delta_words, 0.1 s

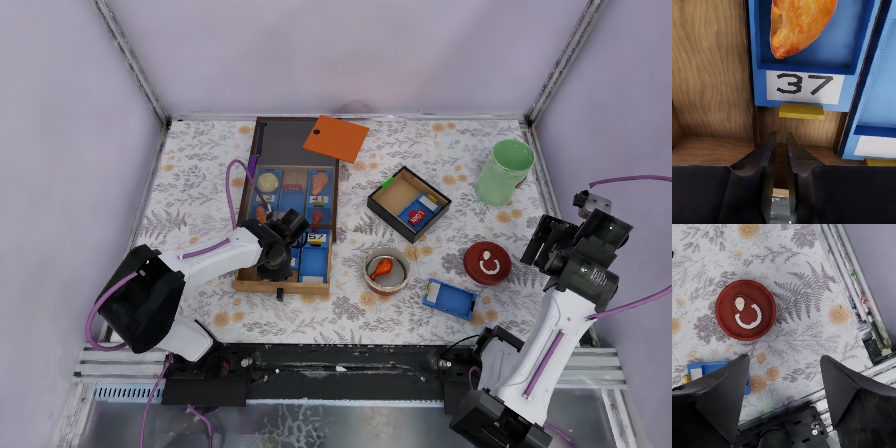R 412 750 343, 30 72 63, 90 0 -43, 64. L -163 921 376, -6 96 28, 100 7 -1, 9. Camera 966, -2 87 49, 100 2 0

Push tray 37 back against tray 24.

R right 0 tipaway 0 open 1 L right 13 up 4 away 4 tipaway 1 cw 1 tipright 3 close 2
